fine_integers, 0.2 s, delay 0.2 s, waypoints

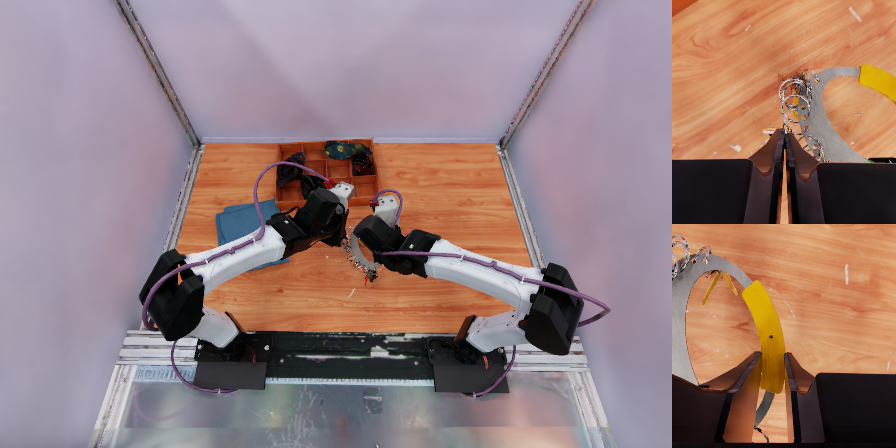R 238 -88 141, 70 6 -71, 16 -98 8, 18. L 278 17 144, 56 -51 -66, -53 -83 19, 3. Camera -167 19 944, 51 2 -86, 1 -100 -1
23784,-8778,14123,28803,2800,11862,1784,27841,1749,14382,24775,-6130,10177,299

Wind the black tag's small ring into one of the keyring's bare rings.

23833,-8800,14156,28891,2787,11903,0,28213,2156,14349,24081,-7897,11065,0
